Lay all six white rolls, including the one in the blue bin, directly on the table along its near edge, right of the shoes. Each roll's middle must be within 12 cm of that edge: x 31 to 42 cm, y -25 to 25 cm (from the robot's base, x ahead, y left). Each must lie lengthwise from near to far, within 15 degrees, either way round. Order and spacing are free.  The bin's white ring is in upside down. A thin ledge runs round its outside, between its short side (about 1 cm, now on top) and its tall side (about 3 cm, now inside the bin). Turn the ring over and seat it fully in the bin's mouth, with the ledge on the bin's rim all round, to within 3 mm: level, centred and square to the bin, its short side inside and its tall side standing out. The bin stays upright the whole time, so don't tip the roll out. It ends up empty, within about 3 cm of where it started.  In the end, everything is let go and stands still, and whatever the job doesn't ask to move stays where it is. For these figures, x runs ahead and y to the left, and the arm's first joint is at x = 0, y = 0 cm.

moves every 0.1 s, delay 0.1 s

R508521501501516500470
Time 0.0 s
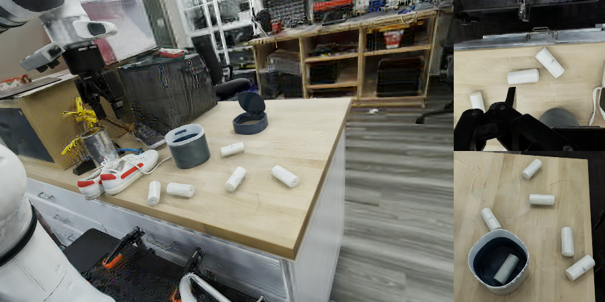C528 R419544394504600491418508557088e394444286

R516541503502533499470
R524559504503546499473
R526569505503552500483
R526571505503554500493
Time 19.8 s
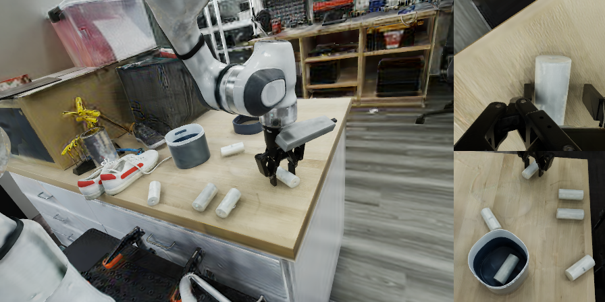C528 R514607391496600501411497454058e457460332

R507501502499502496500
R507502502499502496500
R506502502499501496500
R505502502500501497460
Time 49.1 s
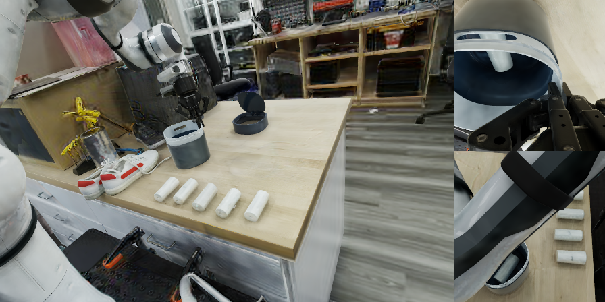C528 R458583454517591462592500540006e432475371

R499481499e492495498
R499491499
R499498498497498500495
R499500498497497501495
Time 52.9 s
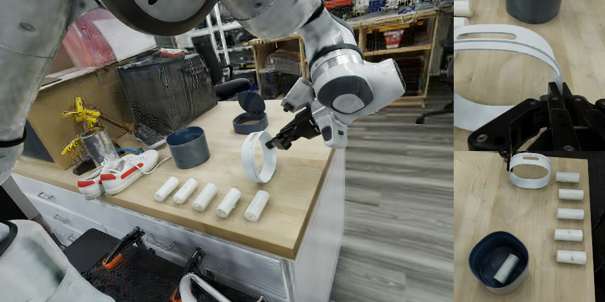C528 R510591415427552544549495587006e479485329

R499504496
R499504496
R498503496497500500525
R498504496497500500525
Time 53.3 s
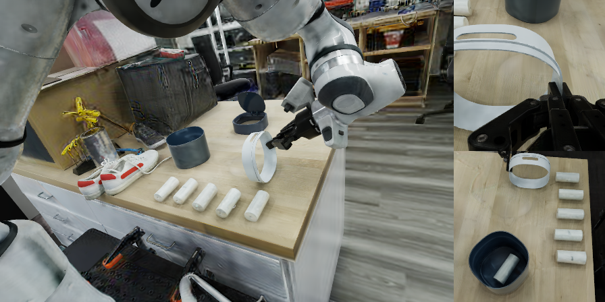C528 R510591415427552544549495587006e480485329

R498503496497500500523
R498503496497500500514
R498503496
R499502497
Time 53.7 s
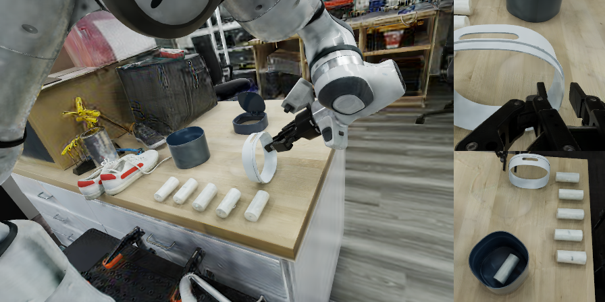C528 R510592415427552544549495587030e480485329

R499501498
hold
hold
hold
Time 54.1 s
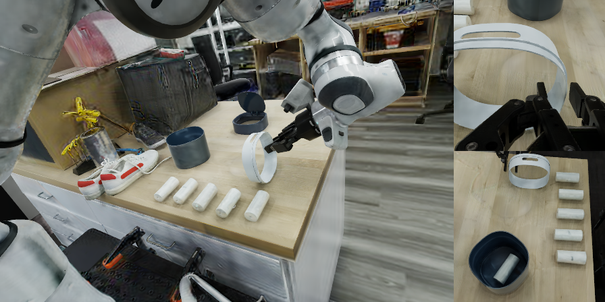C528 R509592414426552543549498587030e480485329

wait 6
R517484491499500498500
R534469481498500496500
R531448482489501487500
R520432487480501479500
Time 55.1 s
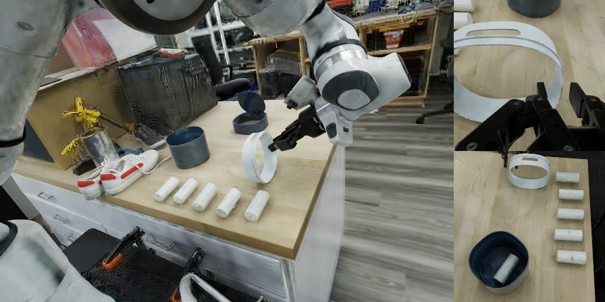C528 R514589412429556542550498587030e478482329

R486434504476500475518
R457443520475500473518
R433462528478500476515
R424477527480500478506
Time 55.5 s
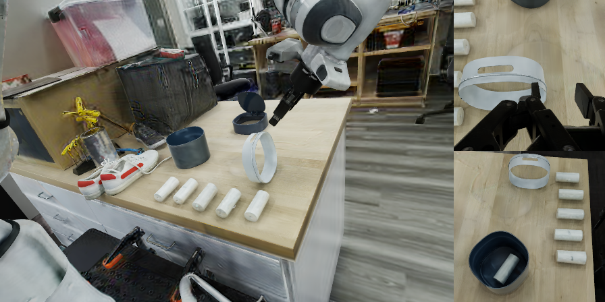C528 R516572413442575531551504586042e467468330

R424489523482501481500
R429495521484502482500
R432500522486502484500
R433504525487502485500
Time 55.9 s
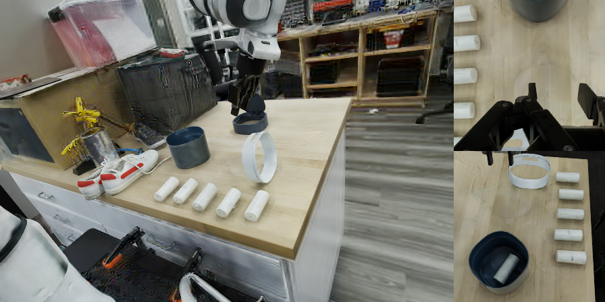C528 R490565426461592512552511585048e445454335

R433508528489501487500
R433512531489501488500
R434514533490501488500
R435515534490501488500
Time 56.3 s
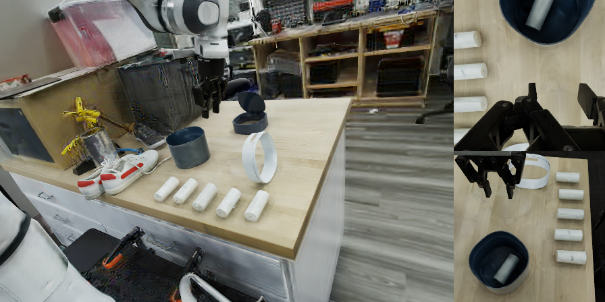C528 R469567435475597499555515582048e436451339

R436518536490501489500
R437523539490501490500
R456532533493501493500
R474539525495501497500e502524537
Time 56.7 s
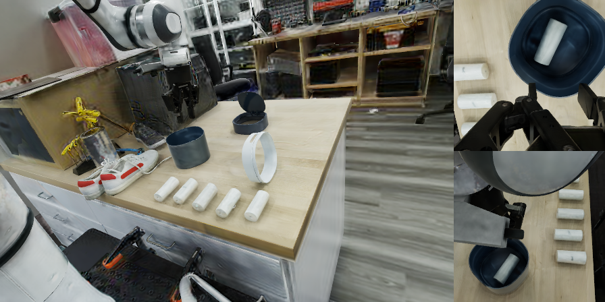C528 R450570443487599491557515581048e430452345

R493532516497501500500
R505522511
R507511510
R505505510
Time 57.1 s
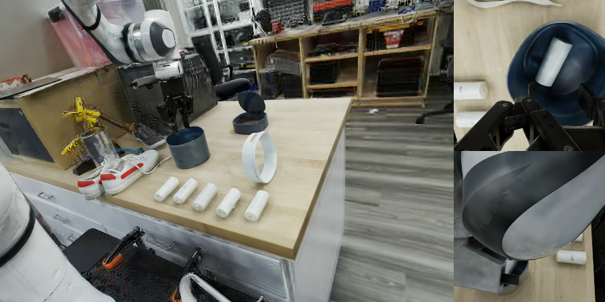C528 R443579447490599487558517580048e430456352

R502503510
R500503509
R500504506
R500504504
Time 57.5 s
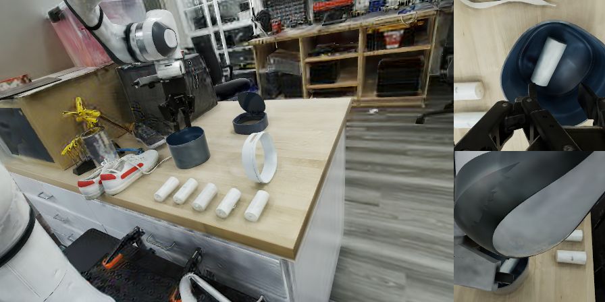C528 R444579449490599487559516579048e430457353

R500503501
hold
R500499498
R500497497
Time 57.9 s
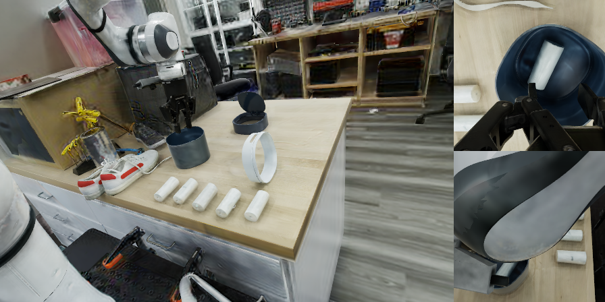C528 R444581450490599487558516579048e431458354

R500497497
R500498498
R500498498
R500498498
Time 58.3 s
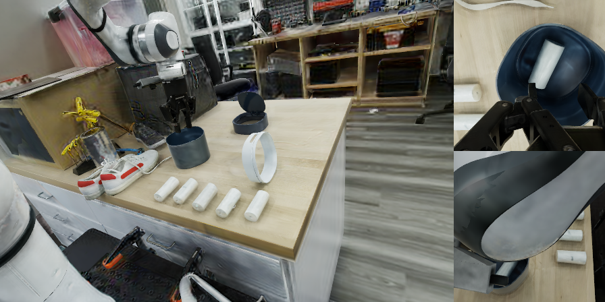C528 R444580450490599487558517579048e431458355

R500498498
R500498499
R498514496500501500500
R497529494500502500500
R495544492500503500500
R494554494501504500500
R494550496501504499500
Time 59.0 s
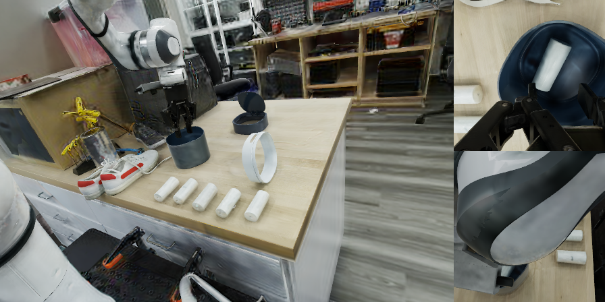C528 R443586447489598485558519579048e432459356

R495541498501504499500
R496532501502504499500
R497526502502504499500
R498521502503496499500
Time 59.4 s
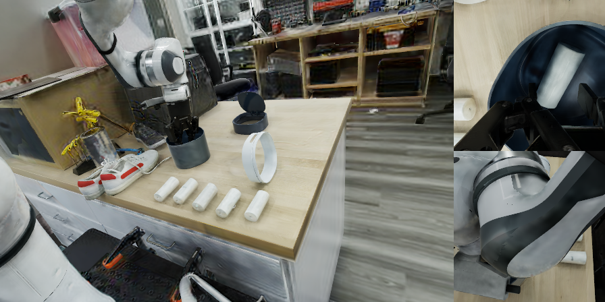C528 R442597445489598484558520579048e433463359

R499517501503489499500
R499515501503482499500
R499513501503478500500
R497515501503484501500
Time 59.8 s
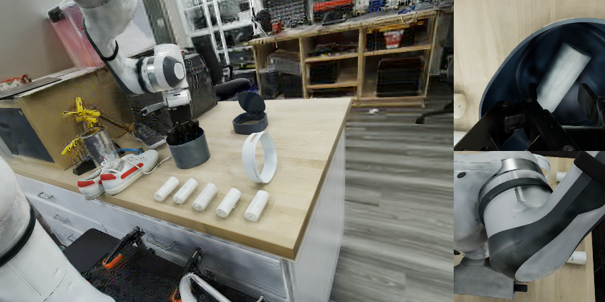C528 R443601445492598483549519585048e434465361

R496516502503491501500
R495514502503496501500
R495512503503498501500
R495509503503499501500
